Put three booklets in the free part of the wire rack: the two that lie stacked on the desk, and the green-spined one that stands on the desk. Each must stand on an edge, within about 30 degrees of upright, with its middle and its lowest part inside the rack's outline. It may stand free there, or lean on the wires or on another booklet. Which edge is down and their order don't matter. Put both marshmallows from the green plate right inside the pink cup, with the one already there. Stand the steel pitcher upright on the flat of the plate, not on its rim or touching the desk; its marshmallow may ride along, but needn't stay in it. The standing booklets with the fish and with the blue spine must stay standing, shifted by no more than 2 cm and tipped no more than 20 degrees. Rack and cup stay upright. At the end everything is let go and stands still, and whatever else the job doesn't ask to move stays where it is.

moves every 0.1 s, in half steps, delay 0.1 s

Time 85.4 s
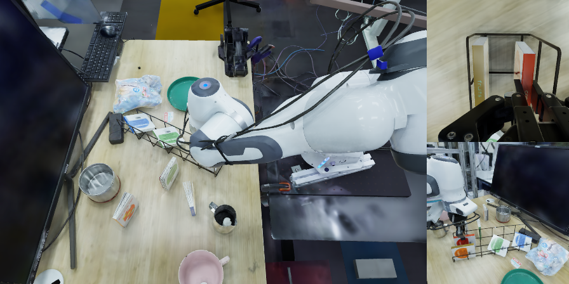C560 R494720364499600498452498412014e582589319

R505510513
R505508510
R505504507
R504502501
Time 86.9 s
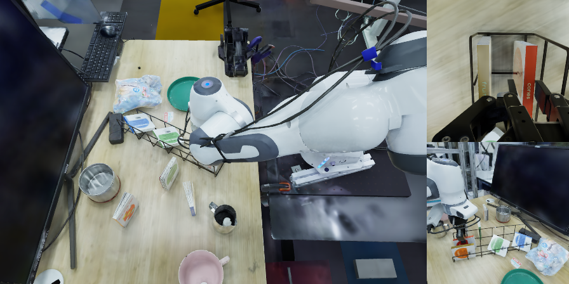C560 R494722365498600497453497412028e581589319

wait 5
R500456497
R500414492500502500500
R508418459500508497500
R518442427501512496500
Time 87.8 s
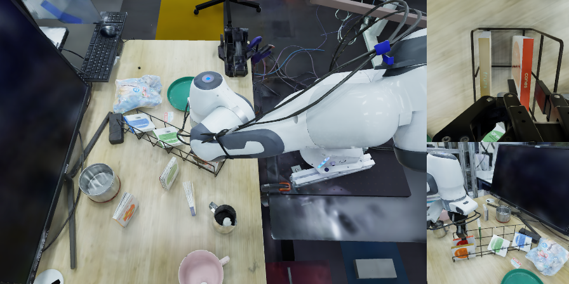C560 R493715365496600497452495412028e585588320

R526472413504514493500
R527486411507516493500
R526488415510516492500
R522486420510516492500
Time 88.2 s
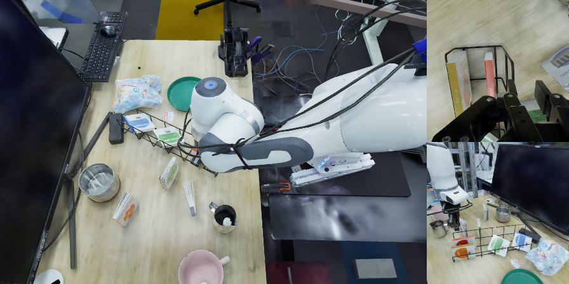C560 R495711351497600495446494416028e596588319

R516484417508518494500
R513484414510518495500
R511484417510516495500
R507488439508512497500
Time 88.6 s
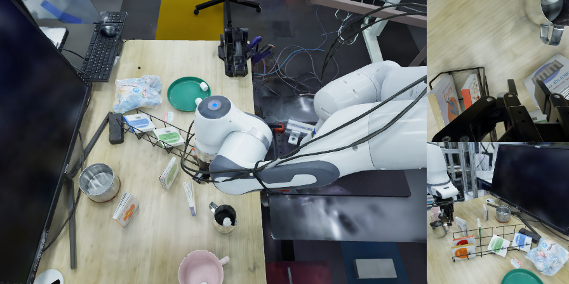C560 R498710338498600496439495421028e604591317

R506492449507510495500
R507494457507510495500
R505496459507510495500
R505496462507508495500
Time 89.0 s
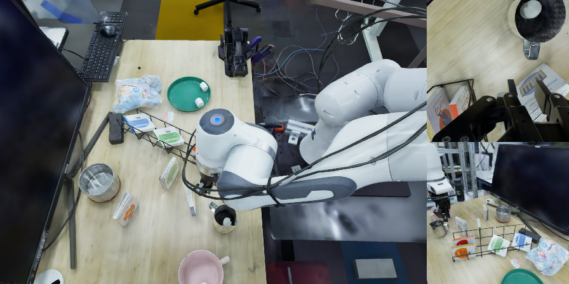C560 R499708330497600497436496424028e609593315

R507498466507508495500
R506498470507506495500
R505498474507506495500
R506498476507504495500
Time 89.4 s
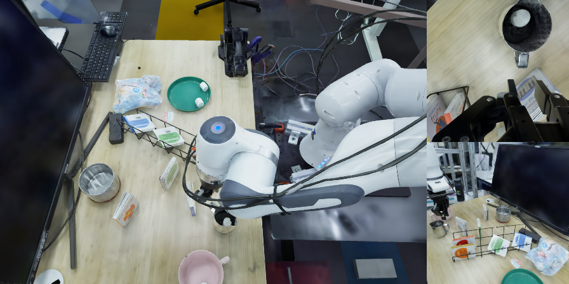C560 R500708325497600497433496426028e610594315

R505498477507504495500
R506500478507504495500
R505500483507504495500
R505500488507502495500
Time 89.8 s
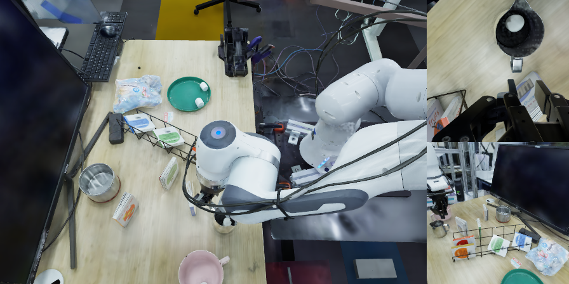C560 R500708322498600497432496427028e611595314

R504500493507502495500
R505500494505502494500
R505502494505502494500
R504500496505502494500
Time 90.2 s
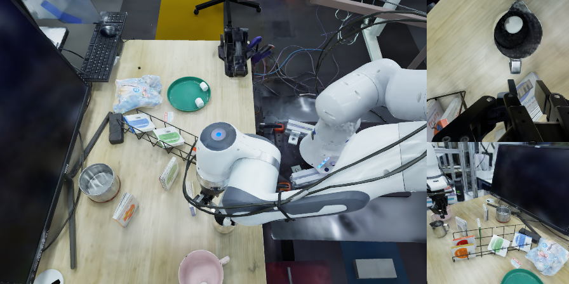C560 R500708322498600497432497427028e612595314

R501500499507500495500
R499500501507500498500
R496502504
R497502506
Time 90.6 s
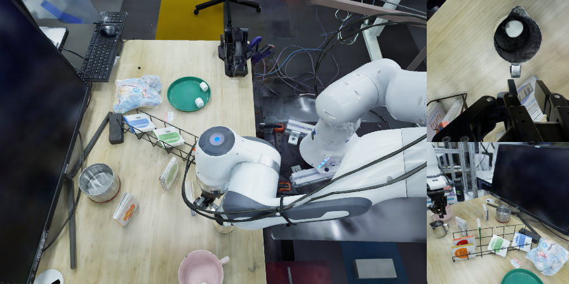C560 R501708320499600500431499427028e612597312

R497502506
R499500501
hold
R501498496
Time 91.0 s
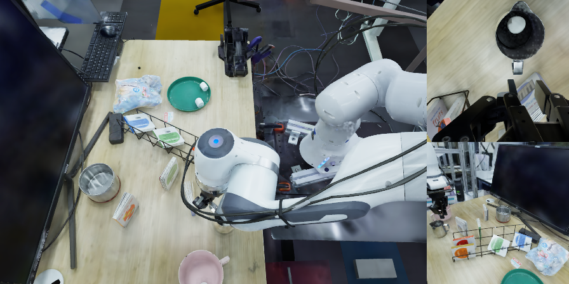C560 R500708322499600501431501428028e612598311

R501500496
R503500497
R500530497499498499510
R494556497499498499510
R491558498497498500508
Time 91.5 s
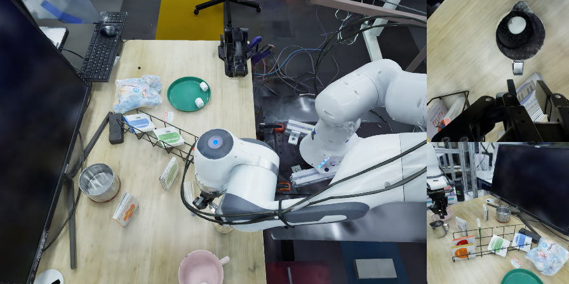C560 R501709321500600502431502428034e612599311

R486560498
R483554498495498506500
R484550499495498506500
R486542501495496506500
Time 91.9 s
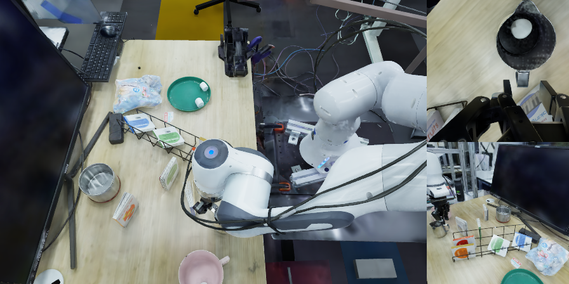C560 R501719321503600502431503428038e607601308

R487534499496496507500
R489528500496498507500
R489526500496498507500
R489518503499498507500
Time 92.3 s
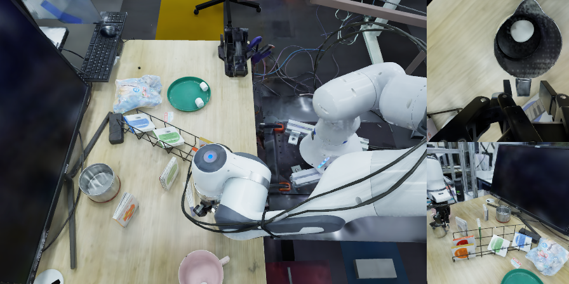C560 R501724321503600501432503427038e604602307

R490516505499498507500
R492516506499498507500
R495520506498498509500
R496520507498498509500
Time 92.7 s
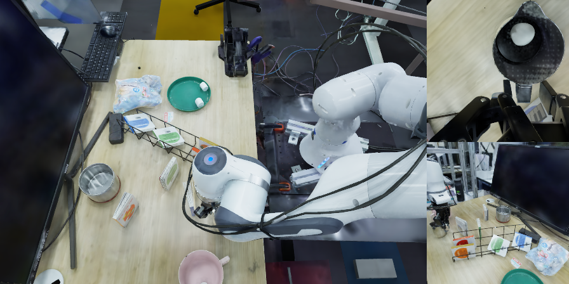C560 R502726320504600501432503427038e603602307

R493516510499500507500
R493510513500500508500
R491506513500500508500
R491506513500500508500
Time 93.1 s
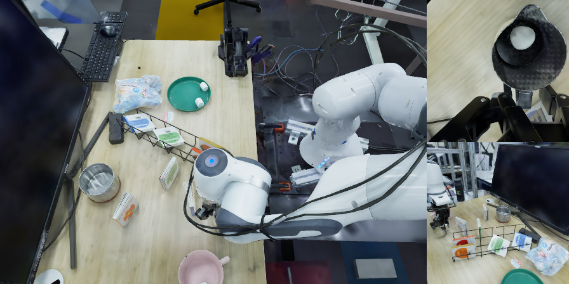C560 R502727320504600500432503427038e603603306

R491506513500500508500
R491506513500500508500
R495504514500498506500
R498504511
R499502507
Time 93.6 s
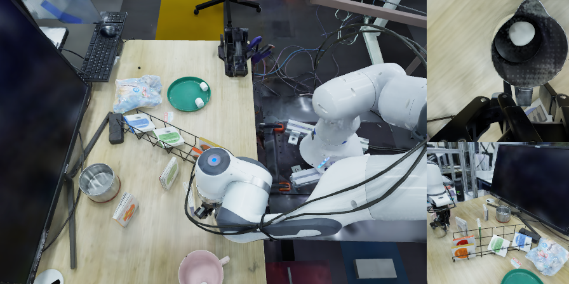C560 R501728321501600500432501427038e603603306

hold
hold
hold
hold
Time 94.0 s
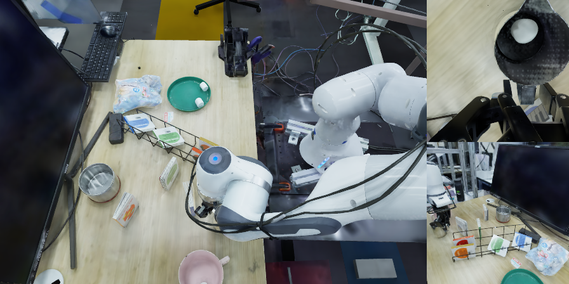C560 R501728321500600500432500426038e603603306

R500500500500500500461
R500500500500500500461
R500500500500500500464
R500500500500500500474
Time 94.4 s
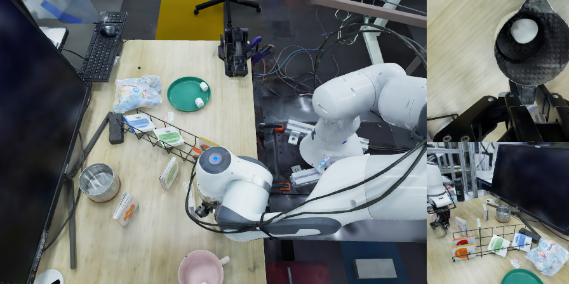C560 R501728321500600500432500426021e603603306

R500500500500500500483
R500500500500500500484
R500500500500500500484
R500500500500500500484
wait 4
R500454500500502500490
R500408500500504500490
R494372516500510500490
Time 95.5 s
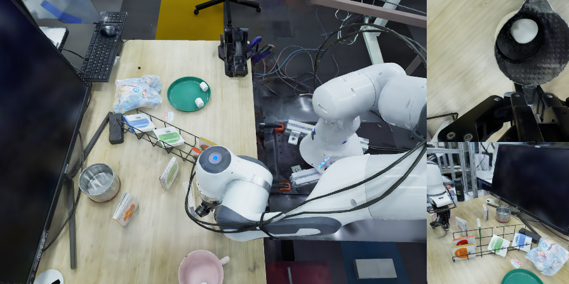C560 R500726322499600500432500426016e604602307

R497358524498516496490
R493388543498520493490
R488420560498520493490
R482444570497518492490
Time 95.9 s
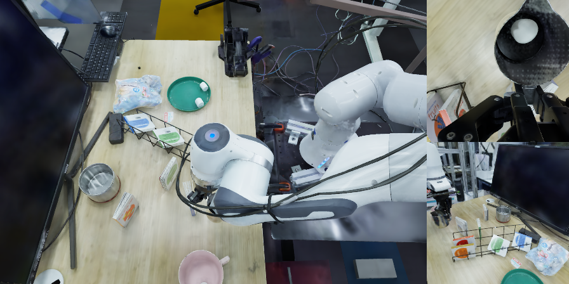C560 R495708326496600501429498430016e608599310

R491466551498514490490
R485470552498512490490
R478470553497510492490
R469466561495510490490
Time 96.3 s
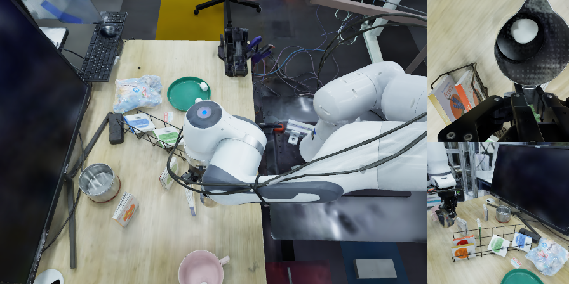C560 R492703337496600502423499436016e605598310

R475470542494508492490
R471468544492508490490
R468466547492506490490
R463464555492508490490
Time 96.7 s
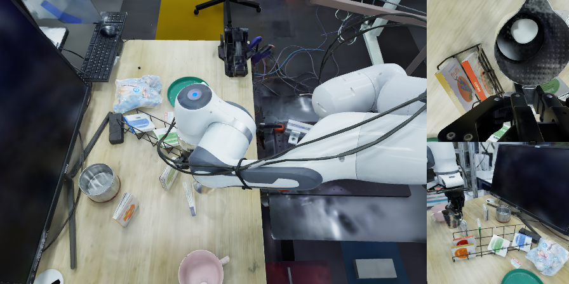C560 R487701347496600503420499440016e598597310

R472468539491506492490
R469468542491506492490
R467466545491506492490
R463462555493508493490
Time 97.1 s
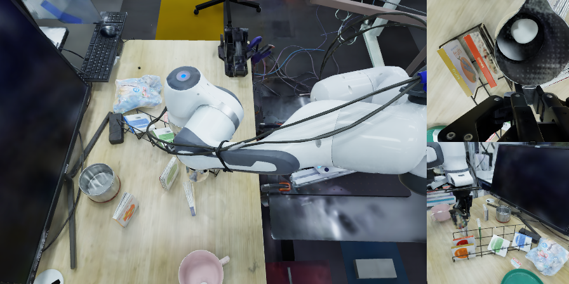C560 R481698357497600503417499444016e590596312

R471468538493506493490
R469468542491506492490
R468470547491506492490
R461468557492508490490
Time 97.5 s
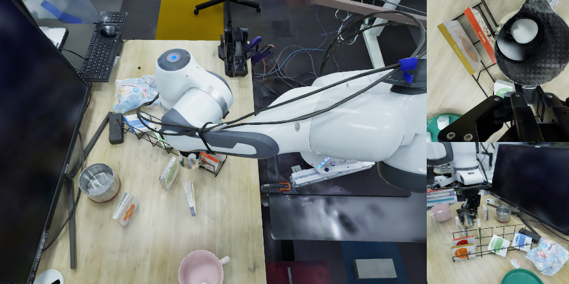C560 R476695367496600503415499447016e582595314

R471474541492506490490
R471478544491506492490
R471480549493506493490
R470480562493508493490
